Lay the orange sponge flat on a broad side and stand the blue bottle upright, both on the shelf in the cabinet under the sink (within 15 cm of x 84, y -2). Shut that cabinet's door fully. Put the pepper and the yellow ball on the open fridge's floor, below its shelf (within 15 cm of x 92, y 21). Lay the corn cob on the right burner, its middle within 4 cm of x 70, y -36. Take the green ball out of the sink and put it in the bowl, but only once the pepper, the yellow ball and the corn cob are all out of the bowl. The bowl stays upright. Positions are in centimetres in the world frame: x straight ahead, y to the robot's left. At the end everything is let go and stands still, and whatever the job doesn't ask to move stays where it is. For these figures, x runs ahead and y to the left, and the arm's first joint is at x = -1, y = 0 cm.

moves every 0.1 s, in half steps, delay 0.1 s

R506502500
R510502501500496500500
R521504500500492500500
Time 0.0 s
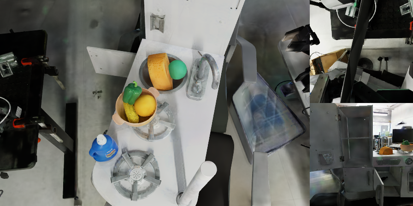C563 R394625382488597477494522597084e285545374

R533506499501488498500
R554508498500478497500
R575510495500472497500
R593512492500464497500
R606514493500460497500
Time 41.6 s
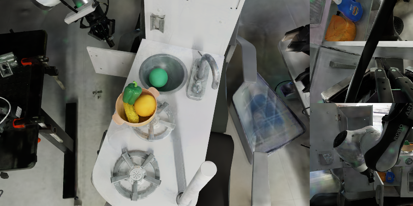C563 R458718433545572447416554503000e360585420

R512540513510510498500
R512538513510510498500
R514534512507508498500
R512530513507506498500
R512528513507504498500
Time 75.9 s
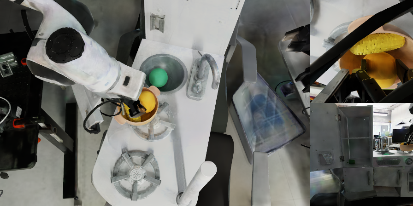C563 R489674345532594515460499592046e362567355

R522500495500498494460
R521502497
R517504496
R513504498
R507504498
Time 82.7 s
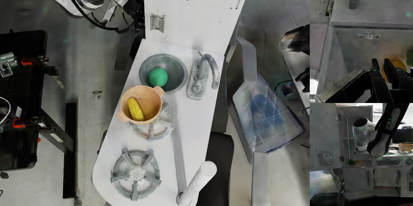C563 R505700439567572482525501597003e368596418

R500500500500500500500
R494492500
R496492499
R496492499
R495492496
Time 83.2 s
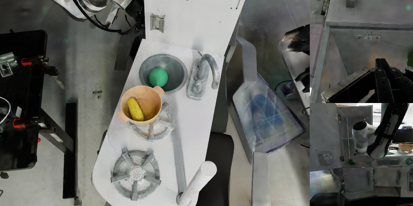C563 R505701439567572482524502597000e369599418

R496492499
R496492499
R494492498
R495494496
R494498495
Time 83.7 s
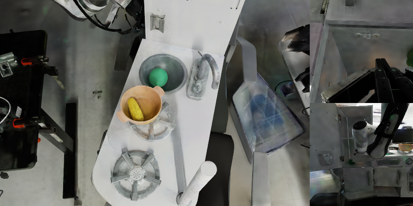C563 R506700439568571482524501597000e369599418

R493500496
R494502498
R497502497
hold
hold
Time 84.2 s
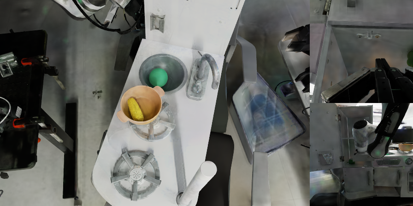C563 R505700439567572482525501597000e368597418

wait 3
R492486506500498503500
R481474513
R460452516497490510500
R442436513493484518500
R422430505487476525500
R411428493481470529500
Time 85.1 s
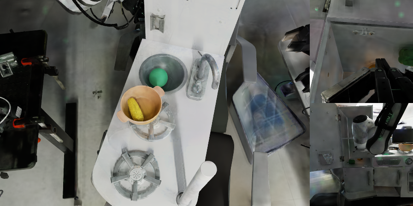C563 R500693443564575486517504599000e366589415

R406434484479466532500
R403440476477462533500
R408446464476460532500
R412448455477460530500
R420450440480460530500
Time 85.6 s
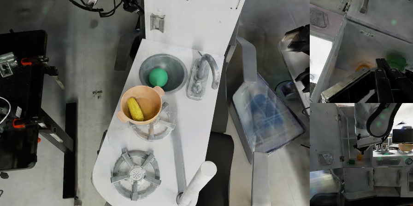C563 R486680441554584491489518598000e361572403

R425454431480460530500
R432454419483458530500
R438456409485458527500
R448460404489458525500
R453464400491460523500
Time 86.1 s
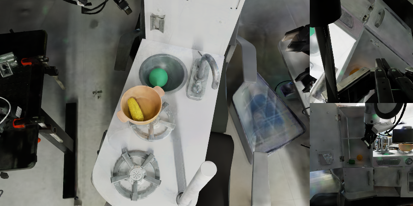C563 R477669429544590495458526587000e354560389

R462474418493470520500
R466476419494470519500
R468478420494470519500
R473484430496474517500
R479482422496472517500
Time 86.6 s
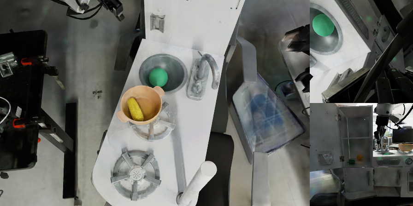C563 R473663416537593499438526574000e349555380

R482482416497468519500
R487486429499474517500
R492488423499472517514
R495488420499470517505
R499492433500474516500
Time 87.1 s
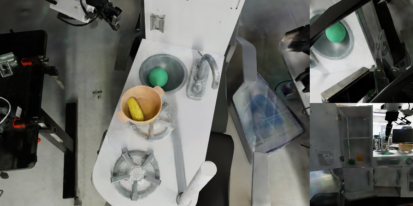C563 R470658400529596501420524555010e345552374

R509492427501472517500
R518494423500470518500
R519496437501474517500
R528500432503474515510
R535508430503470518510
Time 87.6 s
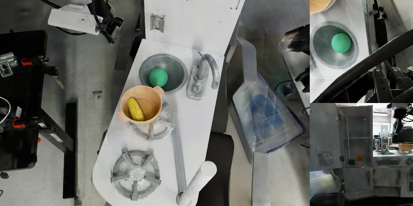C563 R469655386521598500409519536007e345552370

R538514440504474517507
R546520434504472517506
R551524430504470517506
R549524439506474515505
R554524433504472517506
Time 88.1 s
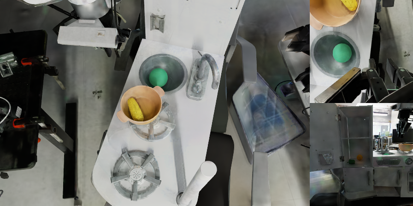C563 R472655373513599500402513517021e349555366

R555526426503470518506
R554526433503474515506
R556528424500472516509
R557530420500470516507
R554530427498472514505
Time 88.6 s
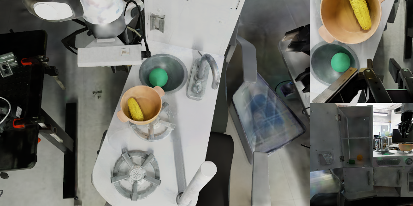C563 R477656361505600500400505496031e357562361

R552530429500476513505
R549530436500478513505
R545528444500482513500
R540528453499486510500
R536526460501490508500
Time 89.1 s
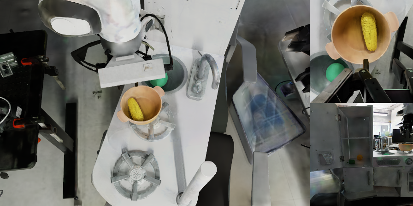C563 R482658349498600498403498477039e365570357

R531526466499492507500
R527524471500494506500
R526524472500494506500
R522524474500496506500
R522526474499496507500
